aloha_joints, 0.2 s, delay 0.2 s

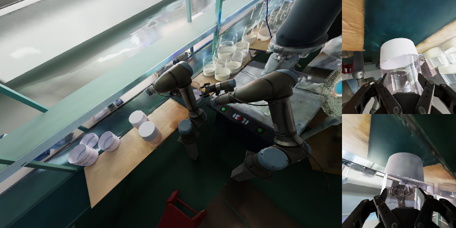R joints -41 -131 -99 16 134 138, 445 322 154, -14 89 -43, -93 -27 -25, 88. L joints -22 -106 -108 -114 50 -6, 405 459 153, 36 -83 -42, 93 27 26, 87. Camera -327 -4 966, 41 47 -79, 48 -84 -25
[-0.385, -1.856, -1.881, -1.988, 0.879, -0.101, 1.00, -0.709, -2.283, -1.735, 0.282, 2.338, 2.412, 1.00]

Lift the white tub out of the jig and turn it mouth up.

[-0.386, -1.850, -1.906, -1.934, 0.897, -0.270, 1.00, -0.728, -2.310, -1.664, 0.115, 2.420, 2.418, 1.00]
